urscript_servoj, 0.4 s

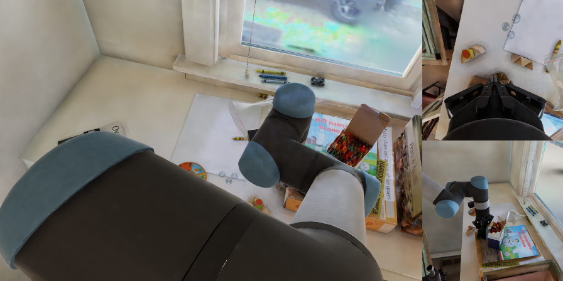R joints -193 -63 104 -134 -93 231, 610 -23 45, 3 -7 -100, 91 42 0, 1. Camera 157 3 770, 56 20 -80, 32 -95 0
servoj([-3.3760, -1.0932, 1.8210, -2.3423, -1.6293, 4.0404])
rq_move(251)

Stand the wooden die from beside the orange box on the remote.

servoj([-3.3761, -1.0846, 1.8226, -2.3467, -1.6296, 4.0381])
rq_move(255)
